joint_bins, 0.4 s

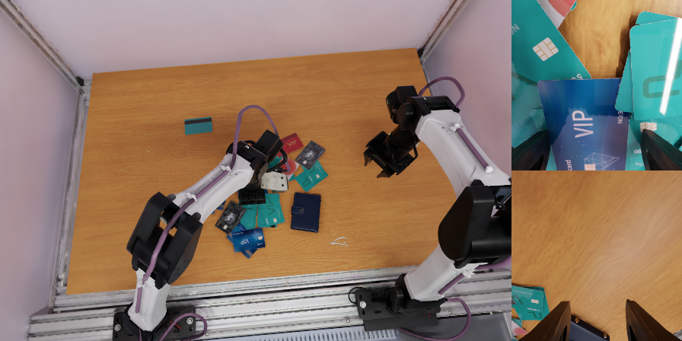R joints -2 108 86 -74 -8 52, 328 -292 93, -11 14 -98, -81 -58 1, 38. L joints -40 125 93 -56 -1 50, 324 34 17, 4 0 -100, -100 1 -4, 65. Camera 68 32 864, 34 -1 -94, -9 -100 -2

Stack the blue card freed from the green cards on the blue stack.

128 128 128 128 128 128 101 128 128 128 128 129 128 149
